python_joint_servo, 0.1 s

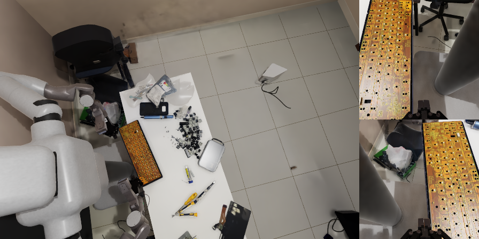R joints -24 58 -18 -131 1 15 56, 161 -76 59, -8 71 -70, 99 12 1, 0. L joints 74 45 -24 -137 0 0 -53, 119 160 58, 11 -71 -70, -99 -15 0, 0. Camera 409 -80 1132, 7 21 -97, 96 -29 1
right.servo_j([-0.423, 1.013, -0.307, -2.283, 0.019, 0.262, 0.977])
right.gripper.move(0.000)
left.servo_j([1.288, 0.786, -0.416, -2.384, 0.001, 0.005, -0.921])
left.gripper.move(0.000)

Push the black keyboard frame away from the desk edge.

right.servo_j([-0.403, 1.006, -0.334, -2.280, 0.003, 0.258, 0.993])
left.servo_j([1.267, 0.753, -0.411, -2.385, 0.023, 0.005, -0.959])
